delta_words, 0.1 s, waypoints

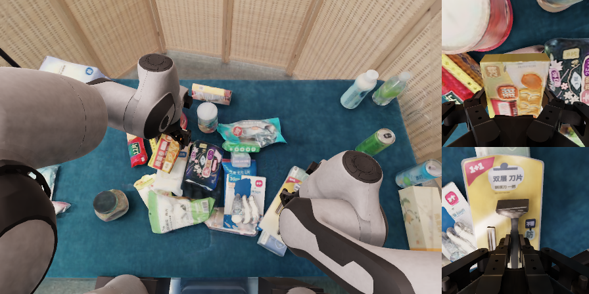R 217 744 105, -11 99 -10, 82 3 -57, 10. L -146 754 326, -6 99 -12, 93 1 -36, 69. Camera 851, 2 93 38, 100 -2 0

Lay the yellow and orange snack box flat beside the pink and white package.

R right 5 up 2 near 4 tipnear 1 ccw 1 tipright 2 close 10 L right 4 up 18 near 8 tipnear 1 tipright 1 close 1
